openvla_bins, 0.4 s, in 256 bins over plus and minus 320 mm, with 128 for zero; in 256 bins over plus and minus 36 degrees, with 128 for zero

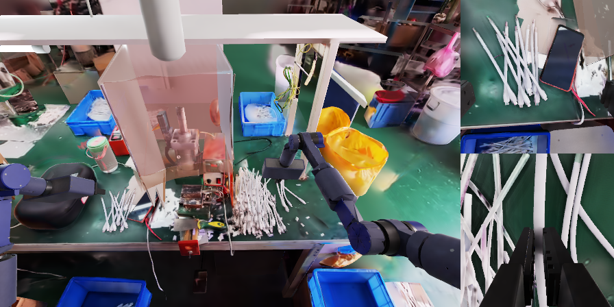R 204 120 951, -1 56 83, 100 5 -2, 5. L -468 135 731, 20 28 94, 97 -20 -15, 82. Base. Camera 793, 0 -74 -67

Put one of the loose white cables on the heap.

84 128 117 116 55 181 0 128 128 128 128 128 128 255 128 128 128
